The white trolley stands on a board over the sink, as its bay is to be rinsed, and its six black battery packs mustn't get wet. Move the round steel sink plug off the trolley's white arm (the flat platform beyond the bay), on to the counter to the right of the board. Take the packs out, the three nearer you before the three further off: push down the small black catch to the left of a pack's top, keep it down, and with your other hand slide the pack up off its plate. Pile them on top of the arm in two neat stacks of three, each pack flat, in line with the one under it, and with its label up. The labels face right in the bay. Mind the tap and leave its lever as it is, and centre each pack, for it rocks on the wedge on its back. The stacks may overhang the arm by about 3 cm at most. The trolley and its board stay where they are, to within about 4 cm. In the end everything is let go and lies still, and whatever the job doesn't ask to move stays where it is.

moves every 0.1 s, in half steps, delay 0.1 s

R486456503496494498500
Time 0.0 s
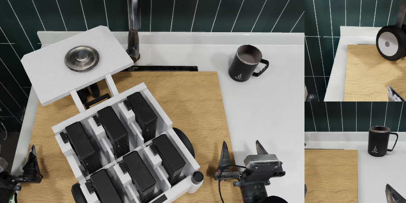C559 R567656317494502600600502506088 L420660311501506600600494500088

R472412508490490495500
R451390513490486495500
R443404517486486495500
R431422520482486493500
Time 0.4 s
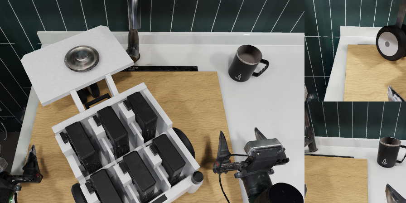C559 R558638319484509598599500516088 L420660311501506600600494500088

R423424524482486493500
R416434526482486493500
R415442525482488493500
R421462524486490495466
